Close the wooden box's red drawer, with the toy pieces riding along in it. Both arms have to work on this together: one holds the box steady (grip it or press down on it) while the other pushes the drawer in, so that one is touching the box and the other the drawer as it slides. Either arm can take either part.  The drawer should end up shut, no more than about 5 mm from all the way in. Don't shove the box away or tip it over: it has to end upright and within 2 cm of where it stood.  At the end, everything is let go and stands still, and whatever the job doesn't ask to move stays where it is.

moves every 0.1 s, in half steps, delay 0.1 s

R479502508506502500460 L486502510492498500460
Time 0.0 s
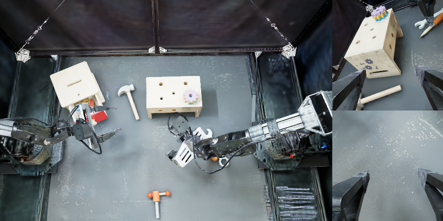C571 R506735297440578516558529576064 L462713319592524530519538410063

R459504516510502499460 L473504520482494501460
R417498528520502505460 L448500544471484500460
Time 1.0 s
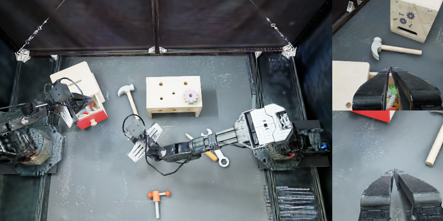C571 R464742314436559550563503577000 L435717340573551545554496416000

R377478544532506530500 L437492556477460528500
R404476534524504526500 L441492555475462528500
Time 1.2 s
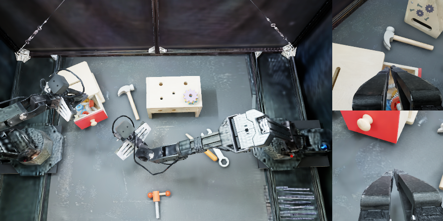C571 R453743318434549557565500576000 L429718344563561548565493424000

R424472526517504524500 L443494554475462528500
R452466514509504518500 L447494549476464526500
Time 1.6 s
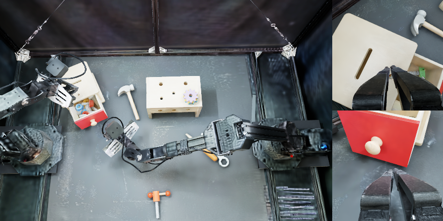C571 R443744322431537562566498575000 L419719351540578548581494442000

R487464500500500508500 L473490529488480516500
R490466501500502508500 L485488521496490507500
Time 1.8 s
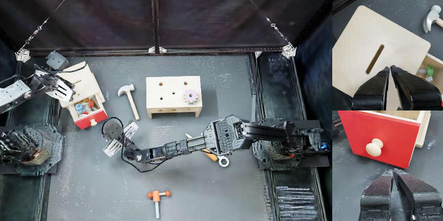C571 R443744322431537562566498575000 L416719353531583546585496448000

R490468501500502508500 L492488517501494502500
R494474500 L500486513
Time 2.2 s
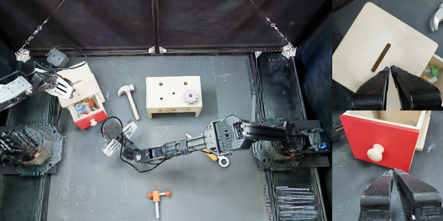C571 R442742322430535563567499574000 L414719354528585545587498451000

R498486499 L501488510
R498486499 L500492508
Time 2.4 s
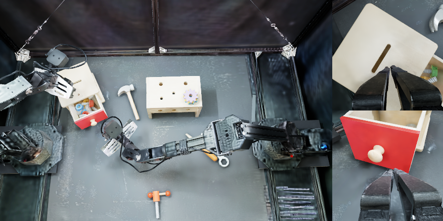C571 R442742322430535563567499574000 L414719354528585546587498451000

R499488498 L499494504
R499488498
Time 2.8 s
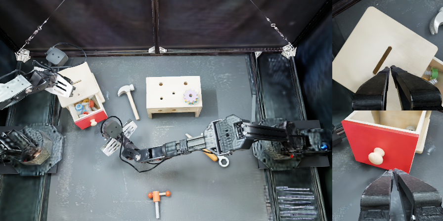C571 R441740322430534563567500574000 L414718355528584546587498451000

hold
hold
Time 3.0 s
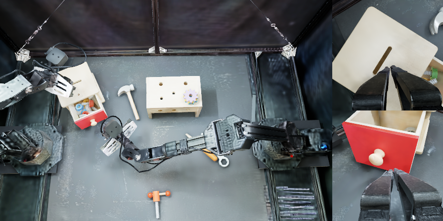C571 R441740322430534563567500574000 L414718355528584546587498451000

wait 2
R495504506 L500520494
R489502514 L502542487
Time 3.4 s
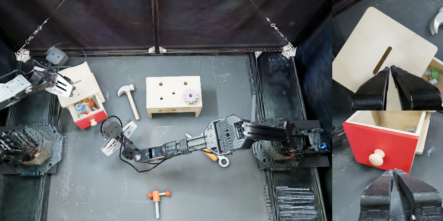C571 R441740322430534563567500574000 L414718355528584547588498452000

R486504517 L503552480
R486510523 L502554479
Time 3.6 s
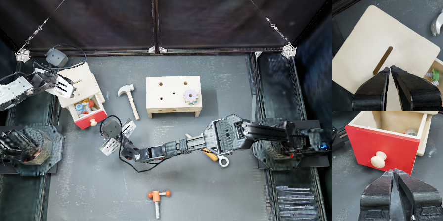C571 R440738322429533562567501575000 L414720355528584547588498453000

R490518524 L501548483
R493530525 L500544487
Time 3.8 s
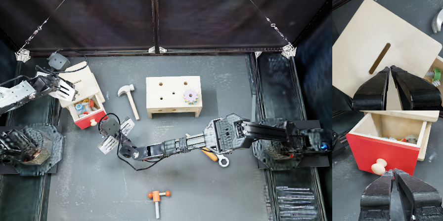C571 R439737324429533563567502575000 L415724354528583548588498453000

R494532523500500494500 L499536490
R493532521500500494500 L499532490
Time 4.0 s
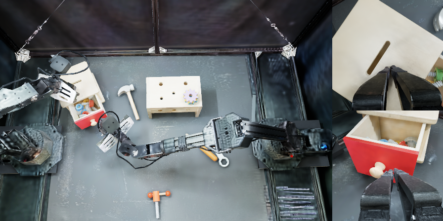C571 R438737326429533563567502574000 L415727354528583548588498453000

R491530526 L497524490
R487532535 L500516492
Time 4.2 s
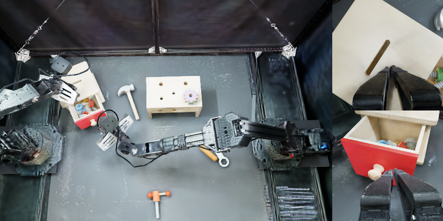C571 R438737327429533562567502575000 L415728354528583548588498452000

R482528547 L497518488
R479528556 L497518488
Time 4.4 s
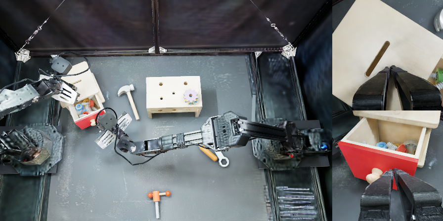C571 R436737329429533562566502575000 L415728354528583548588498452000

R477526563 L497518488495502504500
R476526567 L496518487495502504500
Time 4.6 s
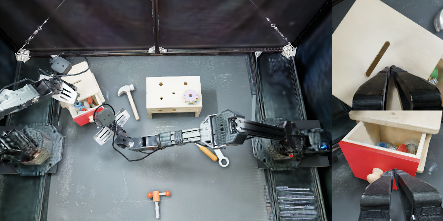C571 R434737333429533562566502575000 L415728354528583548588498452000

R478526567 L497516488
R478526567 L497514490
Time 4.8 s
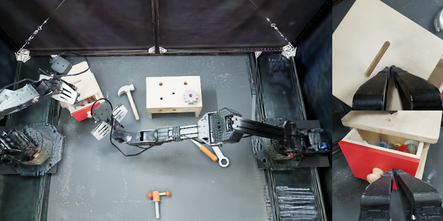C571 R432737338429533562566502575000 L415728354528583548588498452000

R480526560 L497514490
R484528553 L497516488
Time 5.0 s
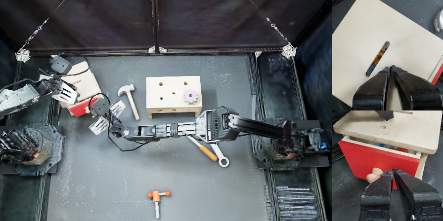C571 R429737342429533562566501575000 L415728354528583548588498452000

R489528543 L497516488
R492526536 L497516488497502503500
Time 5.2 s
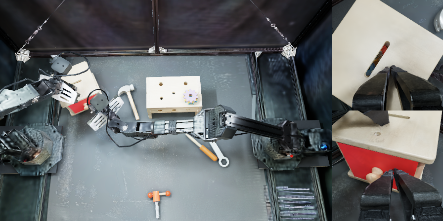C571 R428738346429533562566501575000 L415728354529583548588498452000

R495526526 L497516488
R499526517 L497516488
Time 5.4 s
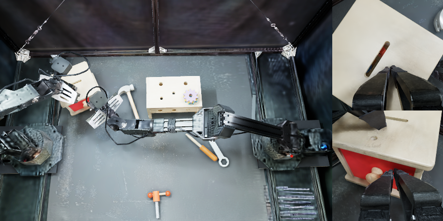C571 R427738347429533562566502575000 L415728354529583548588498452000

R506526513 L497516488
R509524508 L497516488
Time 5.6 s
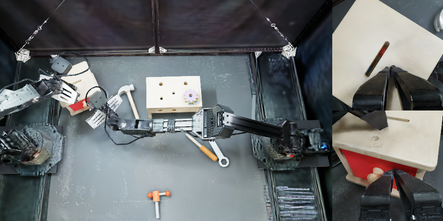C571 R427738347429533562566502575000 L415728354529583549588498452000

R509526508 L497516488
R507524508 L497516488495502504500
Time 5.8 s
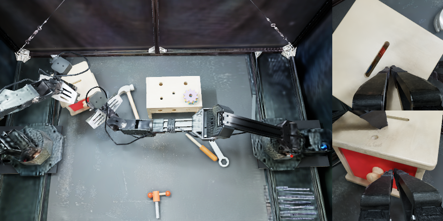C571 R427738347429533562566501575000 L415728354529583549588498452000

R506520507 L497516488495502504500
R504518507 L497516488495502504500
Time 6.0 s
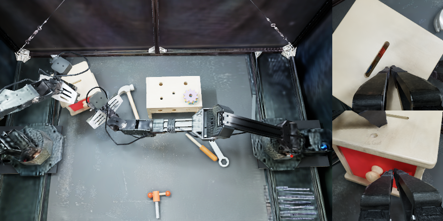C571 R427739347429533562566501575000 L415728354529582549588498452000

R504518507 L495516489495502504500
R504518507 L495516489495502504500
R504518505 L497514490
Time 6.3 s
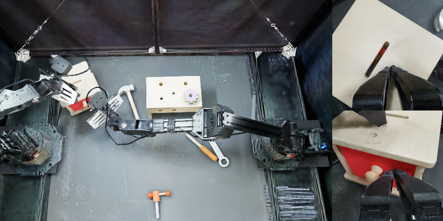C571 R427739347429533562566501575000 L415728354529582549587498452000

R504514505 L497514488
R504514505 L495516489
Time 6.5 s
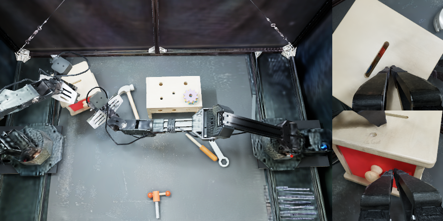C571 R427739347429534562566501575000 L415728354529582549587498452000

R504512505 L497514488
R501510504 L497514488
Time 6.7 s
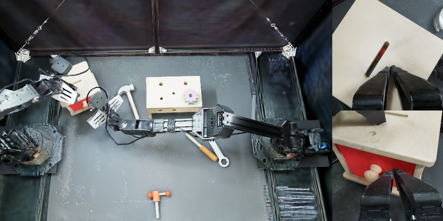C571 R427740348429534562566501575000 L415728354529582549587498452000

R501506504 L495516489
R501502504 L497514488
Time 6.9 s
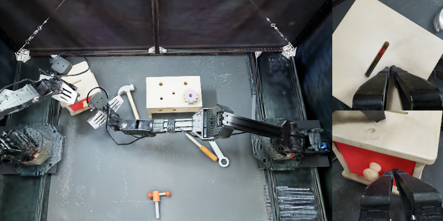C571 R428741348430534562567501575000 L415728354529582549587498452000

L497516488
L497514488
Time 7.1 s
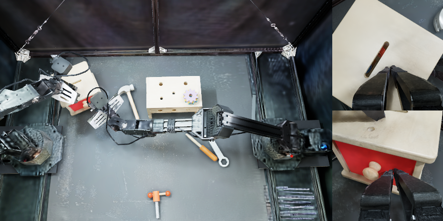C571 R428741348430535562567501575000 L415728354529582549587498452000

R505498490 L495510489
R510498478 L497502488
R521490457 L497484488
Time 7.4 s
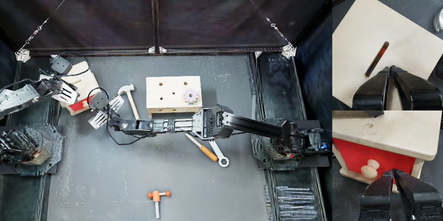C571 R429743348431535563567500574000 L415728354529583548587498452000

R522470433 L495470491
R524448410502496506500 L498444492500500500540
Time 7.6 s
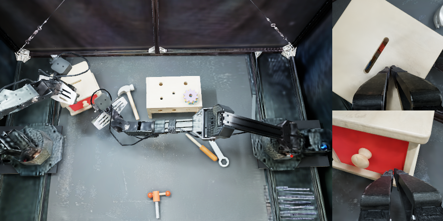C571 R432745348433537564569499573000 L414728352527585546588498452000

R523440391502492506500 L501424496504500499540
R523436391502494506540 L500418494503502497540
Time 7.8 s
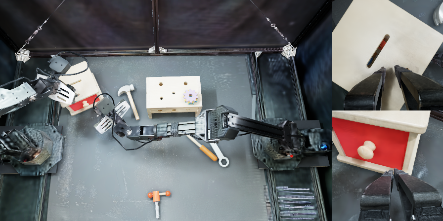C571 R435744342432536564569499573000 L414724351526585545588498452020

R523432402502494506540 L499420490503502497534
R521442421501496504540 L497434490503500497521
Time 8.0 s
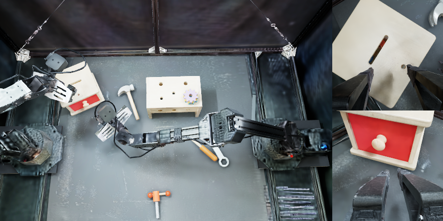C571 R437741334432536564568499573020 L413718350526585545588499452049

R515450435499496504534 L498444492503500497509
R508464456499498504521 L501462498
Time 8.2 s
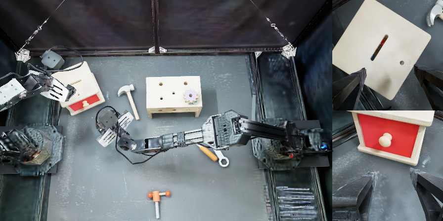C571 R439738329431536563567498574049 L412713349526585545588499452063

R501470468499498504508 L504476501
R499472475499498504500 L505484503
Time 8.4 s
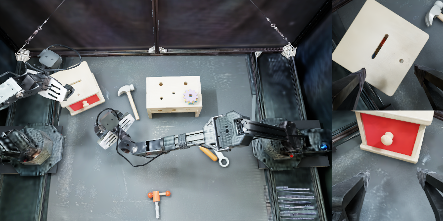C571 R440737328432536564568498574063 L412711349526585545588499452063

R497472476500496506500 L505486503
R495470474500496506500 L505486503
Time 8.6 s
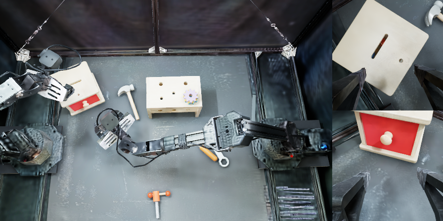C571 R440737328432536564568498573063 L412711349526585545588499452063

R495470476499496504500 L505486503
R495476476 L503488503
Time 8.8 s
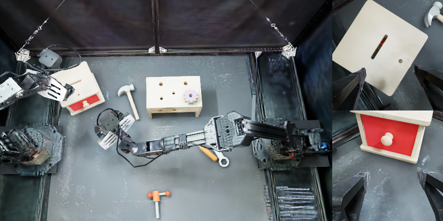C571 R440736327431535564568499574063 L412711349527585545588498452063

R498486486 L501494502
R498494494
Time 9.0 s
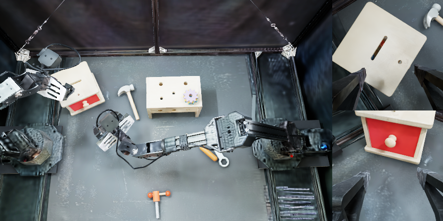C571 R440734325430535563567500574063 L413710349527585546588498452063

hold
hold
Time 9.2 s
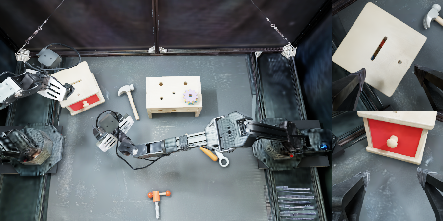C571 R439733325430535563567500574063 L413710349527584546588498452063

hold
hold
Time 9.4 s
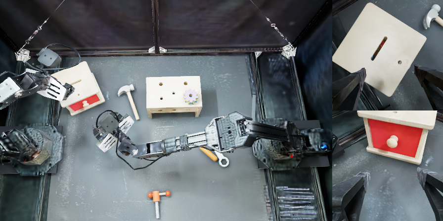C571 R439734325430535562567500575063 L413709349527584546588498452063

hold
hold
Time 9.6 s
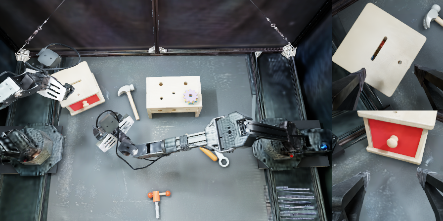C571 R439734325430535562567500575063 L413709349527584546588498452063

hold
hold
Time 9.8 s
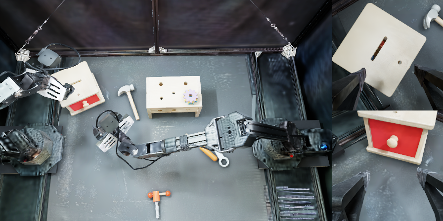C571 R439734325430535562567500575063 L413709349527584546588498452063

hold
hold
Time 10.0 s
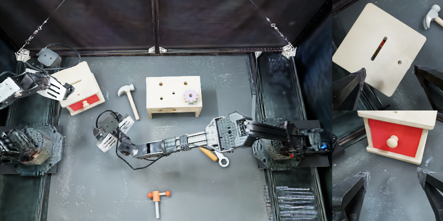C571 R439734325430535562567500575063 L413709349527584546588498452063

hold
hold
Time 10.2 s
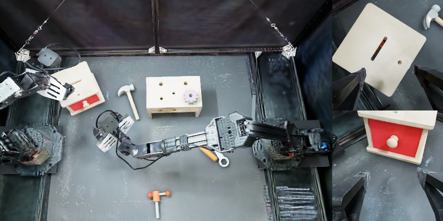C571 R439734325430535562567500575063 L413709349527584546588498452063

done
